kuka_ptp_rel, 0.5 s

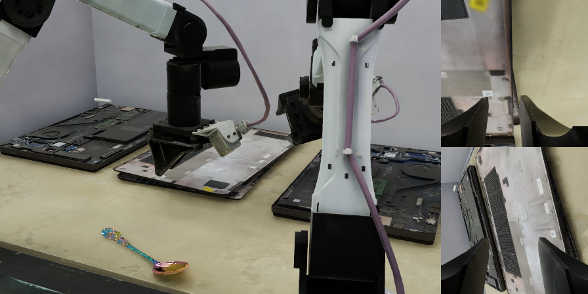R joints 18 112 62 23 -10 70, 484 -83 105, 78 43 -45, -26 -43 -87, 45. L joints -37 124 98 -64 0 57, 334 89 44, 0 0 -100, -100 7 0, 27. Camera -503 -410 418, 85 40 -33, 43 -90 0

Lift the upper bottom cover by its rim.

R: PTP_REL {A1 0.00, A2 0.03, A3 0.03, A4 -0.21, A5 -0.02, A6 0.10}
R: GRIP(43.9)
L: PTP_REL {A1 -0.46, A2 0.63, A3 -0.50, A4 1.19, A5 -0.05, A6 -0.54}
L: GRIP(25.5)
